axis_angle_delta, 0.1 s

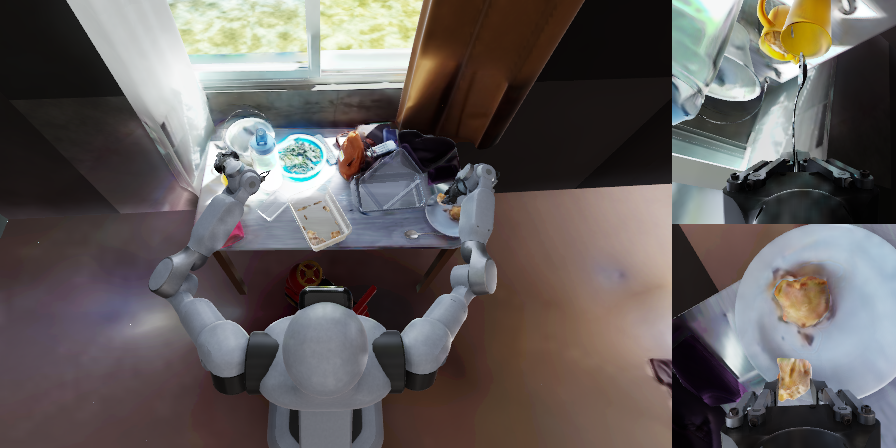R 680 -495 75, 31 10 -94, -88 41 -25, 35. L 746 387 281, 74 49 -46, -63 75 -20, 4. Camera -119 0 1317, 48 -3 -88, -2 -100 2

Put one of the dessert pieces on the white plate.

right position: 0.6 -2.3 -2.5; rotation: 0.14 0.48 -0.86 1.2; gripper: 3.3
left rotation: -0.53 -0.27 0.80 0.1; gripper: 0.0
